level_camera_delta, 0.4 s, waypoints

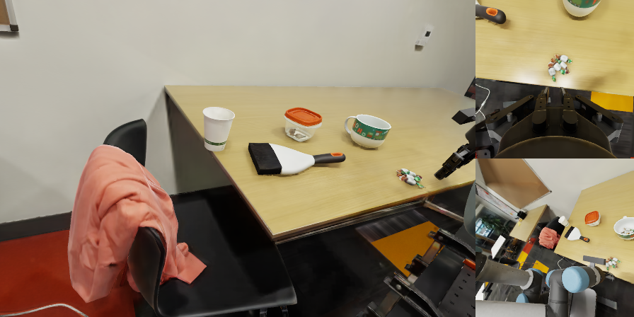R 629 341 652, -14 97 22, 84 -1 55, 26. Camera 421, 8 51 86, 99 -16 0

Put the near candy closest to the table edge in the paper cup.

R487519521532476529495
